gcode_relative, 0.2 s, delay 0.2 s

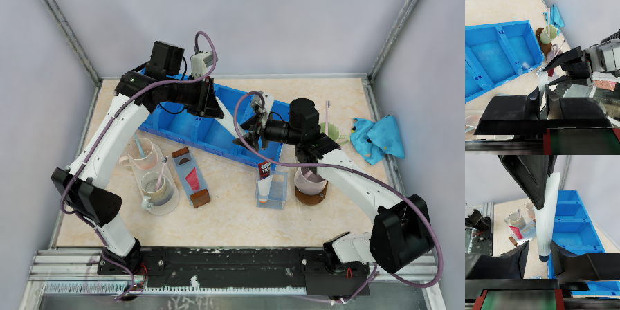R 306 -27 261, 32 93 -19, 94 -33 -2, 49. L 333 27 320, 27 -77 -57, -63 -59 50, 9. Camera -159 -26 964, 49 2 -87, 0 -100 -3

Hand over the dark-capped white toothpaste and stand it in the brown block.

T1 G91 G1 X-3.8 Y-11.0 Z4.0 A0.0 B0.0 C0.0 S48.7
T2 G91 G1 X0.4 Y0.0 Z-0.1 A0.0 B0.0 C0.0 S0.0
